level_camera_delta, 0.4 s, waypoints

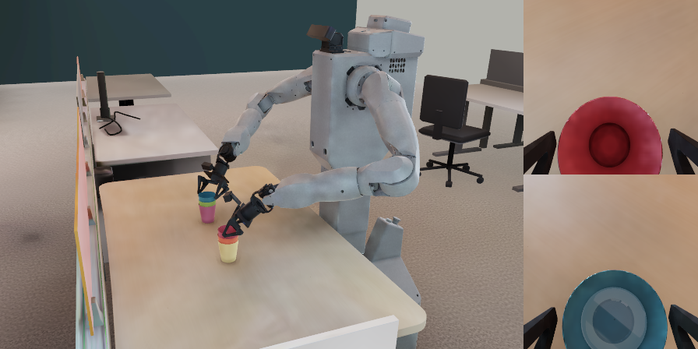R -230 772 1869, -39 68 -63, -85 0 53, 89. L -120 770 1541, -71 68 15, 21 0 98, 88. Camera 897, 0 34 94, 100 0 0

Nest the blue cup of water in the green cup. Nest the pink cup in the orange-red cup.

R502478505501500499501 L505477501500500499502
